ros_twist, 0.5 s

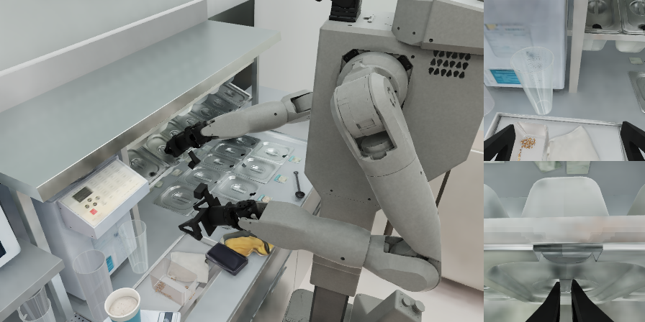R 695 -78 231, 78 -13 -61, 16 99 0, 10. L 439 234 236, 92 -4 -39, -4 -100 1, 89. Camera -34 1020 1061, 30 -77 -56, -93 -36 0

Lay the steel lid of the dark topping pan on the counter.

right_twist: {linear: {x: -0.003, y: 0.001, z: -0.006}, angular: {x: 0.00, y: 0.00, z: 0.00}}
right_gripper: {position: 0.000}
left_twist: {linear: {x: 0.000, y: 0.000, z: 0.000}, angular: {x: 0.00, y: 0.00, z: 0.00}}
left_gripper: {position: 0.089}
